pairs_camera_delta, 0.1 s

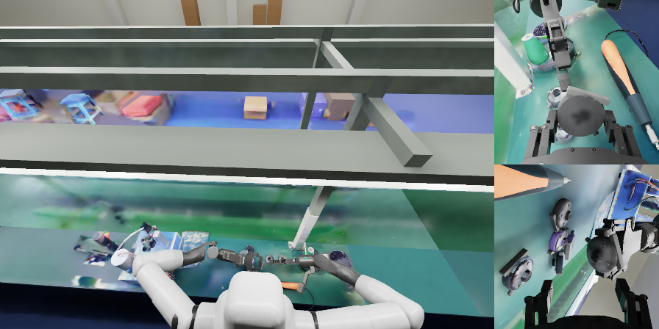R 147 530 1010, -91 20 37, -42 -44 -79, 69. L 66 535 1011, 95 28 11, -21 90 -38, 52. Camera 1203, -1 -69 -72

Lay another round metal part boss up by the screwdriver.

R: position x=+3 y=+1 z=-2 rotation rx=+0.0 ry=-2.5 rz=+2.5 grip=+1 | L: position x=+6 y=+1 z=+0 rotation rx=-4.1 ry=+1.9 rz=-4.0 grip=-41
